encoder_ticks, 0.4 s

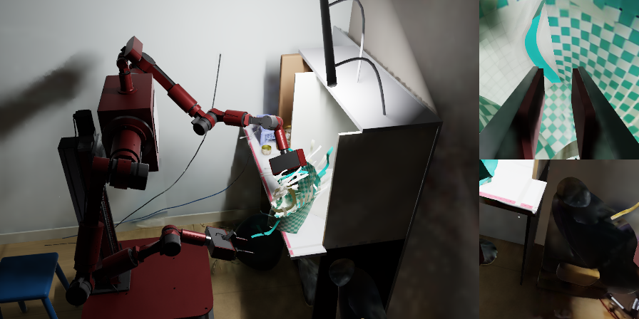R joints 74 -67 -81 -126 17 44 -8, 389 -418 114, 92 0 -39, 11 -96 27, 92. L joints -137 -117 119 -47 -32 65 -80, 646 -89 117, 17 -67 -73, 65 -48 59, 17. Camera 208 -1553 1291, 11 82 -56, 99 -14 0
2890,1288,1127,614,2243,2546,1962,92,487,721,3397,1514,1684,2790,1141,17

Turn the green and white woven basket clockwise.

2892,1285,1126,612,2240,2549,1961,92,525,733,3407,1396,1716,2849,1073,16
